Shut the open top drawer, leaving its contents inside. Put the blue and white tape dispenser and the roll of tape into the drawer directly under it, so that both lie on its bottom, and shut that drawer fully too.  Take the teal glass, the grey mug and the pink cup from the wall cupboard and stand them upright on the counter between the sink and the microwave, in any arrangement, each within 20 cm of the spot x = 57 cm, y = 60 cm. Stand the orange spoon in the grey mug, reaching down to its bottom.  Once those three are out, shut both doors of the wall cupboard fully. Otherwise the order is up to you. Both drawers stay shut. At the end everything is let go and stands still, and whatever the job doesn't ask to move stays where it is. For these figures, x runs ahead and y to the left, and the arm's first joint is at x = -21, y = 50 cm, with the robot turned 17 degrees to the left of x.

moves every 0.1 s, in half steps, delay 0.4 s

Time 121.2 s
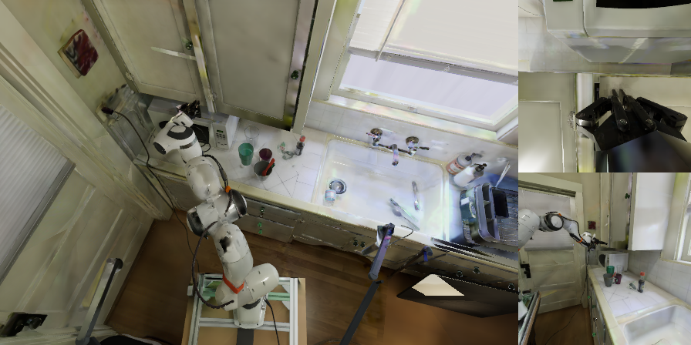C563 R422778489531523592405501532014e464742331

R497486423503506498540
R504488441504506499537
R508492455504506499528
R510494466504506499518
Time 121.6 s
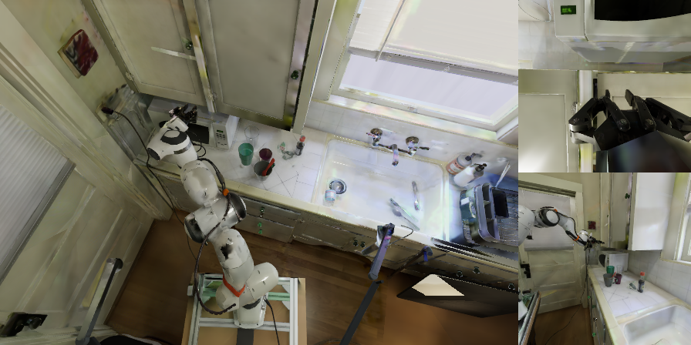C563 R417775479530524592405500531052e464736325

R510494473504506499509
R509494474504506499500
R508492477504506499500
R505492479
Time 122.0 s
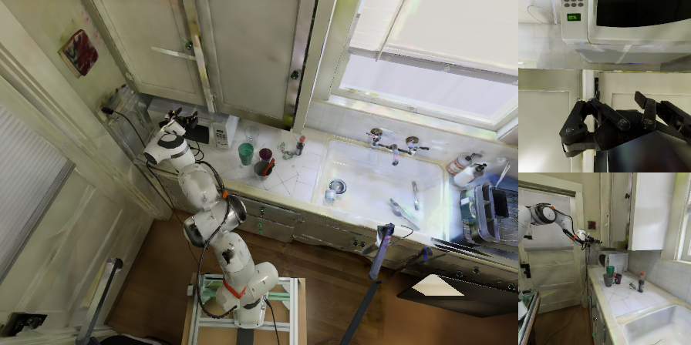C563 R416775475531524592405501531085e464733322

R501494484
R501496492
hold
hold
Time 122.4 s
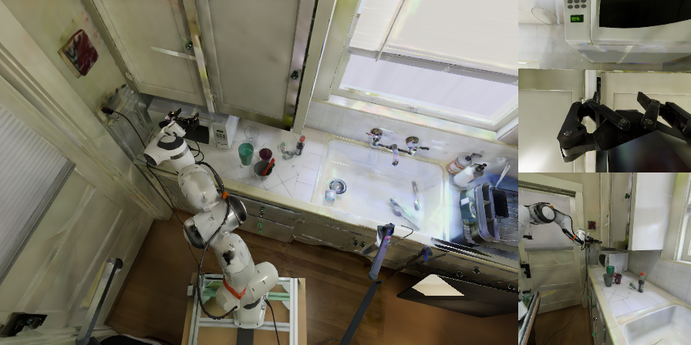C563 R417774473532523592406501533090e464732321

R501502504
R501502504
R501502504
R501502504
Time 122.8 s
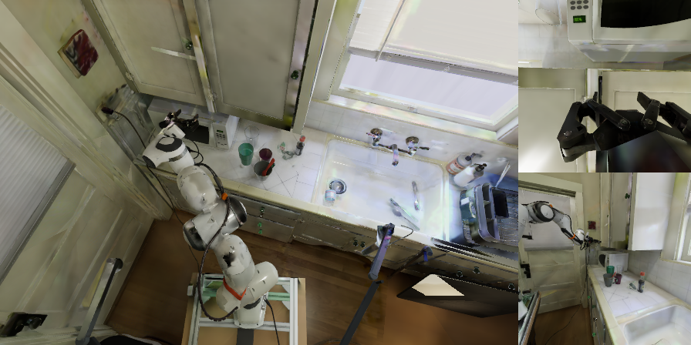C563 R418773471533522592406500534090e465731319

R500502503
R500502503
R500502503
R500502503
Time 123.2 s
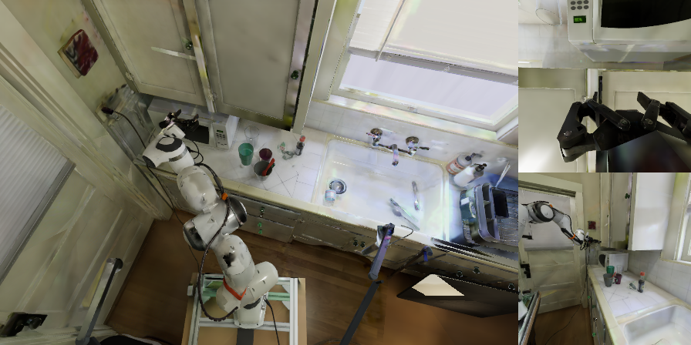C563 R418774471533522592406501534090e465731319

R498502504
R498502504
R498502504
R498502504
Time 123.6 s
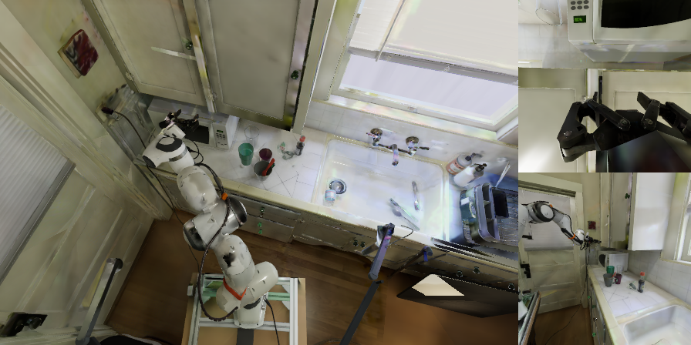C563 R418774471533522592406501534090e465731319

R498500504
hold
hold
R498498504
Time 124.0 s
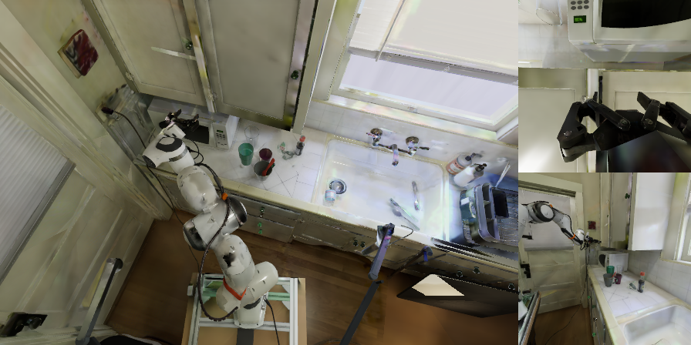C563 R418774471533522592406501534090e465731319

R498498504
R498498504
done
